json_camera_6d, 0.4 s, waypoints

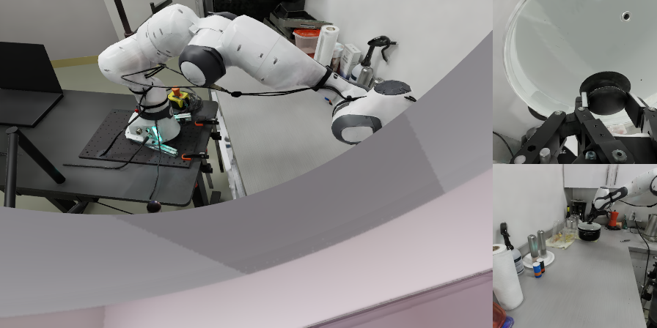R 438 86 726, 37 74 56, 49 -67 56, 45. Camera 795, 0 -64 -77
{"arm": {"position": [0.438, 0.086, 0.726], "rotation": [-0.793, -0.068, 0.605, 0.486, -0.670, 0.561], "gripper": 0.045}}

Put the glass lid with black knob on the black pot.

{"arm": {"position": [0.434, 0.086, 0.730], "rotation": [-0.796, -0.074, 0.600, 0.485, -0.672, 0.560], "gripper": 0.005}}
